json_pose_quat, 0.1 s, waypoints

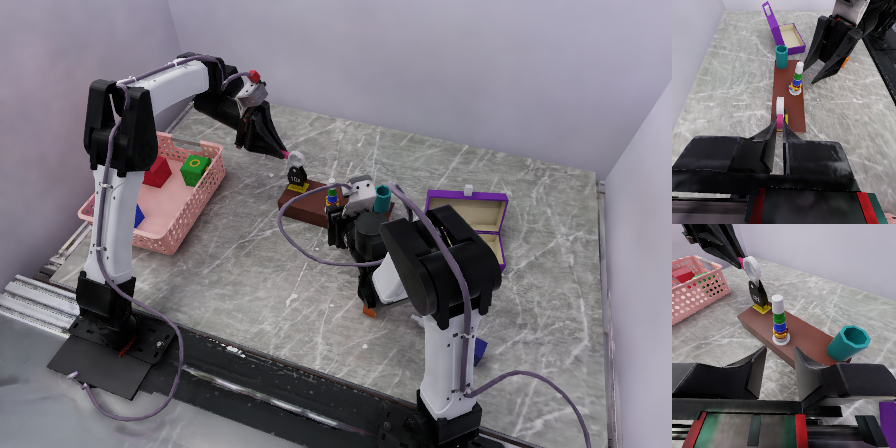R 356 -13 82, 77 62 -12, 62 -78 -2, 44. L 434 149 147, -3 -95 -30, -100 4 0, 10. Camera -211 -204 799, 59 21 -78, 33 -95 -1
{"right": {"position": [0.356, -0.013, 0.082], "rotation": [0.226, -0.710, -0.241, -0.622], "gripper": 0.044}, "left": {"position": [0.434, 0.149, 0.147], "rotation": [0.425, 0.560, -0.580, 0.411], "gripper": 0.010}}

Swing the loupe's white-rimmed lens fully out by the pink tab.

{"right": {"rotation": [0.221, -0.713, -0.242, -0.620]}, "left": {"position": [0.434, 0.162, 0.133], "rotation": [0.456, 0.543, -0.552, 0.438], "gripper": 0.005}}
